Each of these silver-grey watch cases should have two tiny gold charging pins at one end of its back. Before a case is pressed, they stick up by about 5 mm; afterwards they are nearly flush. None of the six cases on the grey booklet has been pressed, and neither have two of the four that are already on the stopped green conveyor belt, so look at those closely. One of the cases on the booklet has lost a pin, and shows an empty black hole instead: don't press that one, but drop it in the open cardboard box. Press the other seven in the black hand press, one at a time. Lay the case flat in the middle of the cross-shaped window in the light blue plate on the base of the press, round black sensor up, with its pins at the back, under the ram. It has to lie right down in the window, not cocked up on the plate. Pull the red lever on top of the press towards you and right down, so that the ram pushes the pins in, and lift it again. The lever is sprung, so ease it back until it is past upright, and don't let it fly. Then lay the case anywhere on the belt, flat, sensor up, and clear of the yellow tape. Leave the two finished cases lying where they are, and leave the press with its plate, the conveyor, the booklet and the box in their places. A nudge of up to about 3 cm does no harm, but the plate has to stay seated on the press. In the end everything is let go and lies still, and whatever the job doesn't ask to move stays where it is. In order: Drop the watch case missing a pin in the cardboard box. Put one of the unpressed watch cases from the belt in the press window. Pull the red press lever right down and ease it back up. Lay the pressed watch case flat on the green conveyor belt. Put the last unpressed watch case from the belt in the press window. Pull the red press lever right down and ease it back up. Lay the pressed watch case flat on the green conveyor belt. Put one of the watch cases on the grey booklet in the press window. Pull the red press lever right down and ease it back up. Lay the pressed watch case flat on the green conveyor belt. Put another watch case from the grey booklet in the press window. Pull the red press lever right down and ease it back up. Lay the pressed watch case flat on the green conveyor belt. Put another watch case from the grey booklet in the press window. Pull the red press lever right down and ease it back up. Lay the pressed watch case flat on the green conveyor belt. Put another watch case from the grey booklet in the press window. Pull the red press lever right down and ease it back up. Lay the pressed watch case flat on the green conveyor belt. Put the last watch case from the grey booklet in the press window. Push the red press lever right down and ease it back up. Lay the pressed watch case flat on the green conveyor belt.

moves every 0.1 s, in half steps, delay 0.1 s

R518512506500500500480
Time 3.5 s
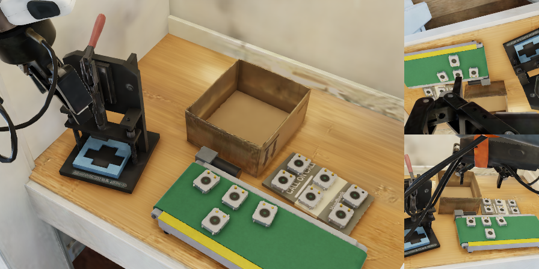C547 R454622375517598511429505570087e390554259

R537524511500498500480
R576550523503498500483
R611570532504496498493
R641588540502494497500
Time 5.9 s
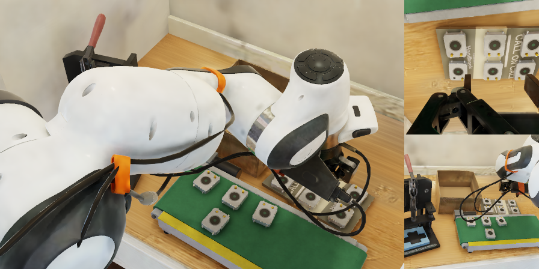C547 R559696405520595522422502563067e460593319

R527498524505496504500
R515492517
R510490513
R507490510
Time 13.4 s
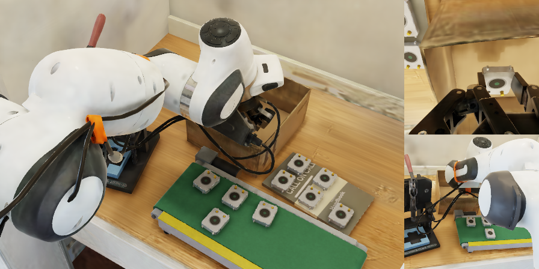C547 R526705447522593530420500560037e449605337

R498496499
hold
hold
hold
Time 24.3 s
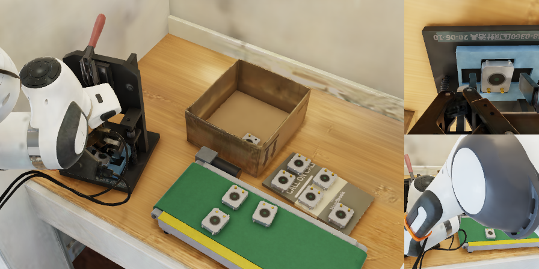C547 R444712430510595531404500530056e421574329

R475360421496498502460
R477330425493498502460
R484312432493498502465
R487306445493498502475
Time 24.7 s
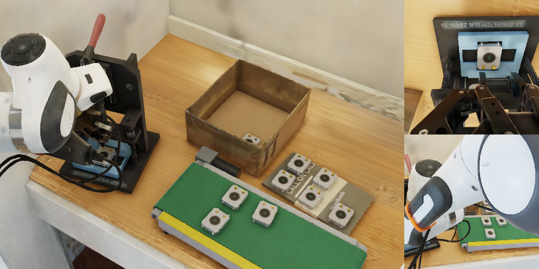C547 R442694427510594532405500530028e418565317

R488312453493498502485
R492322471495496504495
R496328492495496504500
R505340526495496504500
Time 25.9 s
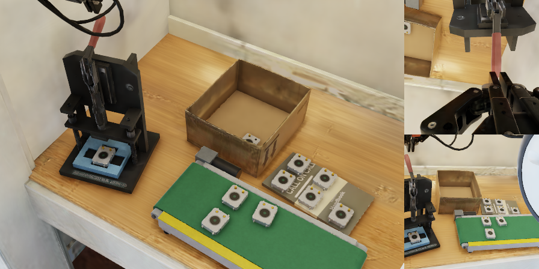C547 R451629448512594532405502532008e416561310

R512546577494492505500
R503556548495492504500
R496560528495492504500
R492552514496492502500
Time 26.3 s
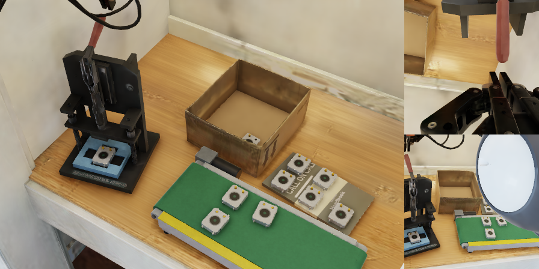C547 R454637459510595530405500532008e420568322

R491546511499492502500
R486528495500492500500
R481514478500492500500
R474490455500492500500
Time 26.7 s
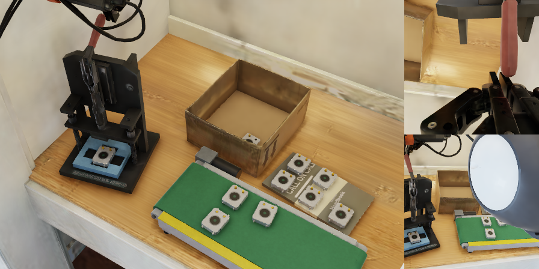C547 R455644460510595529405500532008e421570324

R470470434500494500500
R462454405500494500500
R456448383500494500500
R447466349496494502500
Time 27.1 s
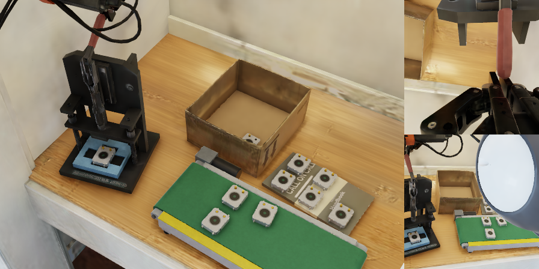C547 R453640457511594531405500531008e420567320

R441486321492494504500
R438514309491496505500
R437540303490496507500
R440572305488496506500
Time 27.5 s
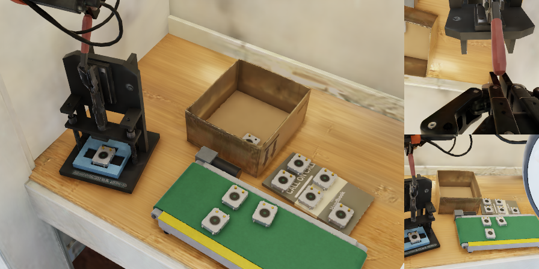C547 R448631444512593535405501531009e415558305

R441596311485496506500
R448626331485494506500
R454636356490494507500
R464636392494494505500
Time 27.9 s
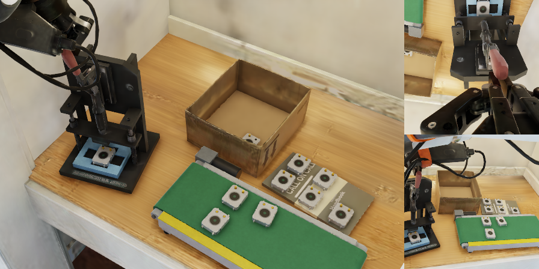C547 R443640424512594531405501531009e409553291

R474632419496496505500
R485616451496496505500
R491602475495496504500
R497586490492496504500
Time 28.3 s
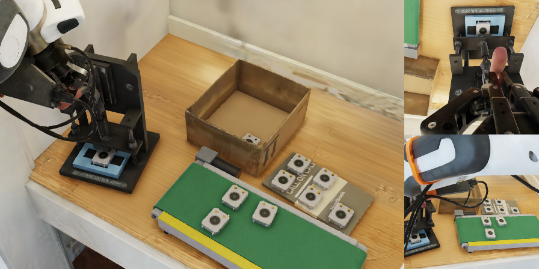C547 R440655417511594532405500531009e408553289

R500576500493496502500
R500566503493496502500
R501558506494496501500
R499546502494498501500
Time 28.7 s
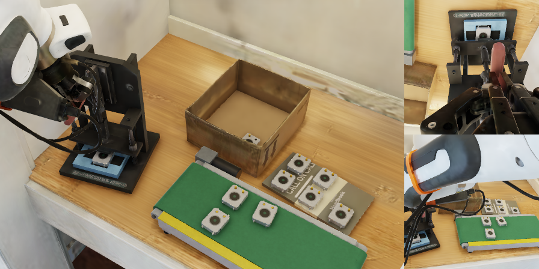C547 R441662419510595531405500530009e410554294

R498538499
R496530495
R498526493
R496526492
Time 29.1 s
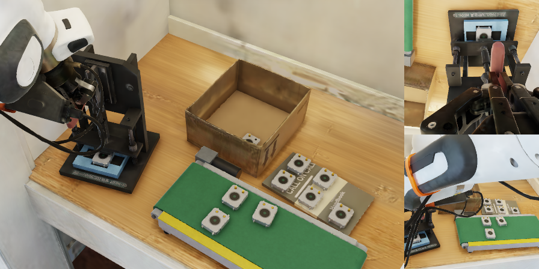C547 R441664419510595531405500530009e411554296

R496526492
R496524492
R497522490
R496520489
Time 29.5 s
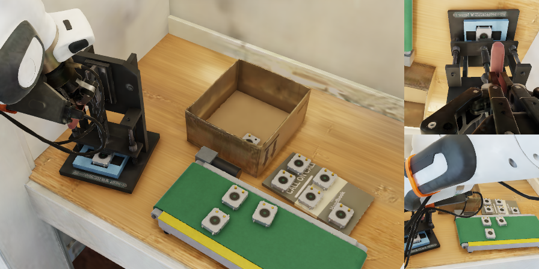C547 R441665420510595531405500530009e411555296

R496520489
R496520489
R496520489
R496520489
R496520489
R496520489
R496520489
R496520489
R496520489
R493504480
R490490467
R485464453
R482438438
R485404451
R490380464
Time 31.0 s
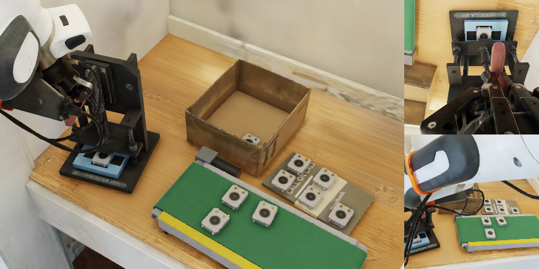C547 R440659418511595531405501530009e410554293

R500376497
R506384525496498505500
R515408549492496507500
R518428565492496507500
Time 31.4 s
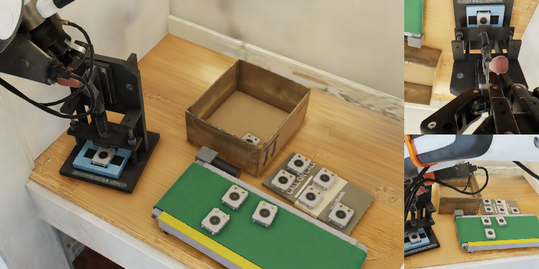C547 R441643421512594533405502531009e408553289

R525448582492494507500
R528460595492494507500
R529474600491494505500
R529484600492494504500
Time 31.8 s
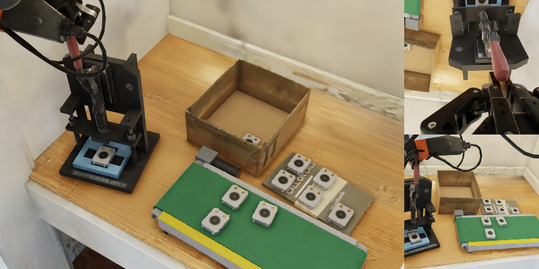C547 R446635436511594532405500532009e413556299

R526494588493494502500
R521500574493494502500
R515502552492494501500
R510498536493494500500
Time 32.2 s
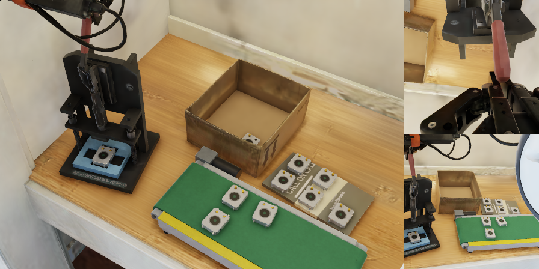C547 R450636448509594532405499531009e417561311

R505488516493494500540
R500478500493496500540
R493468477493496500540
R486462462494496498540
